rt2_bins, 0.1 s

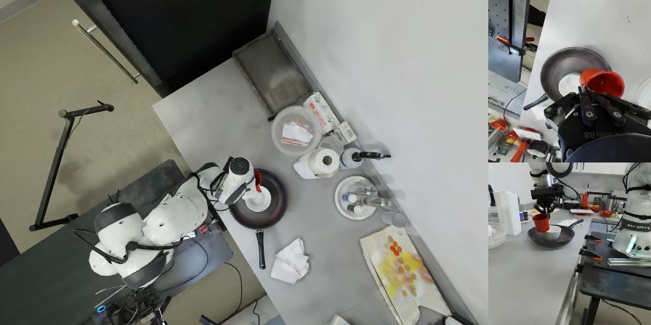R 435 -58 176, -4 -24 -97, 87 46 -15, 5. Camera 424 -24 1433, 5 5 -100, 84 -55 1

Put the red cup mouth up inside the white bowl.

0 126 117 128 127 128 128 255
